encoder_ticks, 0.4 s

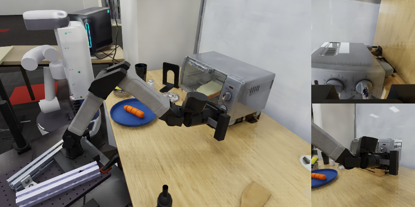R joints -48 124 83 29 -30 79, 481 -354 122, 94 -30 -18, -20 -3 -98, 29. Camera -186 -650 562, 61 60 -52, 70 -71 0
1500,3460,2988,2381,1711,2946,29

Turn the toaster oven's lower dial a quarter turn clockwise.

1508,3487,3023,2370,1722,2945,27
